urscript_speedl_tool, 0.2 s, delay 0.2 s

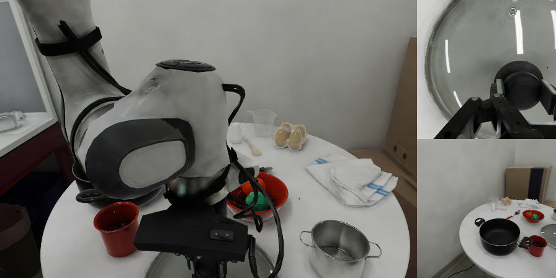R -27 395 312, 0 100 1, -98 0 20, 44. Camera 453, -3 44 90, 100 7 0

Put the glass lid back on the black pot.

speedl(in_tool([-0.073, 0.074, -0.113, 0.01, -0.03, -0.01]), a=5)
rq_move(241)
